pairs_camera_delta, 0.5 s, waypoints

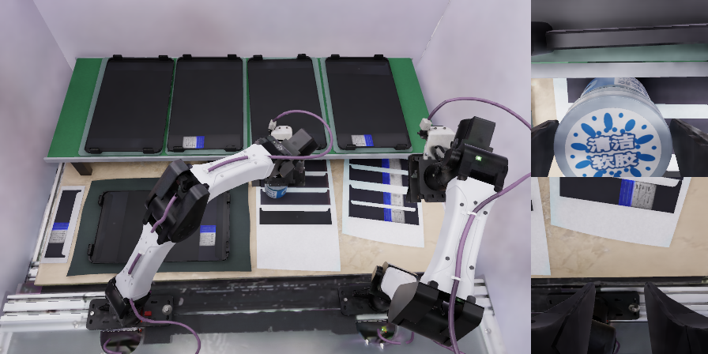R 345 43 840, -4 8 100, 100 -1 4, 40. L 30 10 1049, -4 0 100, 100 -1 4, 89. Camera 963, 3 -50 -87

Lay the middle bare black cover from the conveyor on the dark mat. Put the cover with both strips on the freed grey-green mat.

R: position x=+0 y=+0 z=+0 grip=-1 | L: position x=-1 y=+4 z=-11 rotation rx=-0.2 ry=-0.2 rz=+0.1
